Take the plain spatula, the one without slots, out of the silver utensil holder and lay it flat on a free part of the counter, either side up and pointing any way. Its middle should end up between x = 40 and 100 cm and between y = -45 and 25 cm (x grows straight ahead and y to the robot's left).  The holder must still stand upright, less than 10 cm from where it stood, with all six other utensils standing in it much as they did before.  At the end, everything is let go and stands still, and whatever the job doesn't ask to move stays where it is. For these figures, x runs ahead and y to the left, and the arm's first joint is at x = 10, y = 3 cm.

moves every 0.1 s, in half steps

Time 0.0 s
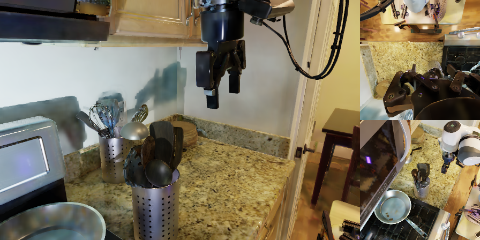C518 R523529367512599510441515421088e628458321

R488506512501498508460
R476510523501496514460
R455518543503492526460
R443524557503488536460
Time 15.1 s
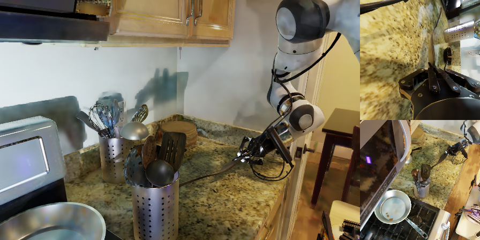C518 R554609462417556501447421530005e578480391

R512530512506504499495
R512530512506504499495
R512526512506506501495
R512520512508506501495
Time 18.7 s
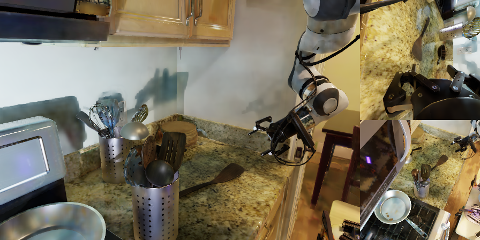C518 R570593463417556505448420529088e590470384

hold
hold
hold
hold
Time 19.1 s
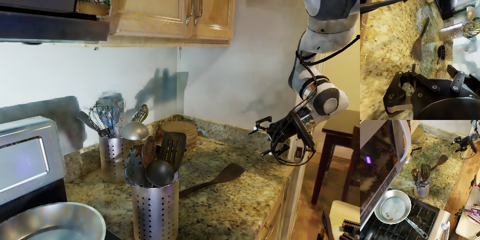C518 R570593463417556505448420529088e590469384

hold
hold
hold
hold
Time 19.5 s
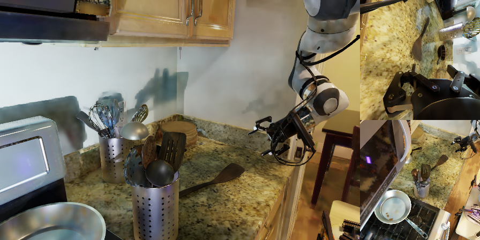C518 R570593463417556505448420529088e590469384

hold
hold
hold
hold
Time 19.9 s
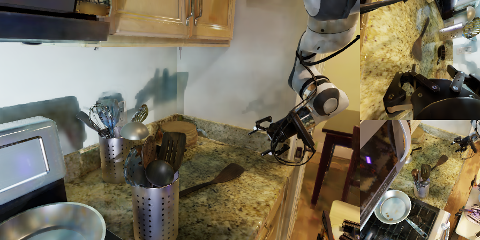C518 R570593463417556505448420529088e590469384

done
